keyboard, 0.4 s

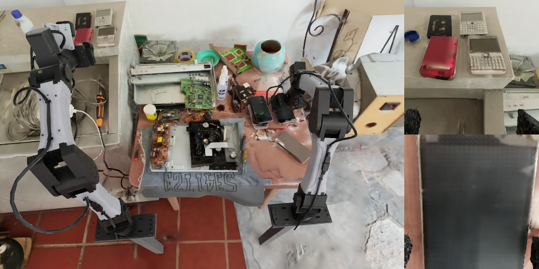R 345 868 671, -4 98 22, 99 2 13, 93. L -413 514 655, -6 36 93, 100 -1 7, 75. Camera 895, -2 85 53, 100 2 0

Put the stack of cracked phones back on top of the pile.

-
